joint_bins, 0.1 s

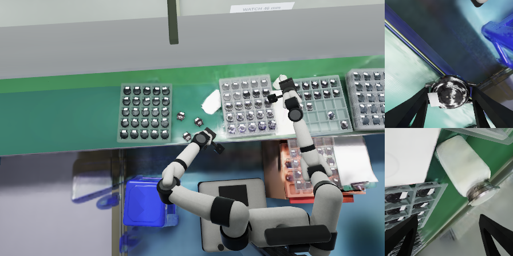R joints -16 18 -11 -94 -98 -1 -68, 636 -264 116, 58 -34 -74, 80 40 45, 69. L joints -46 54 -71 -97 -33 -3 -59, 397 200 16, 0 0 -100, -72 69 0, 50. Camera 147 284 1391, 23 -2 -97, -8 -100 0

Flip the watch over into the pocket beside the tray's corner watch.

135 126 139 116 144 132 122 199 125 130 128 124 131 128 126 105
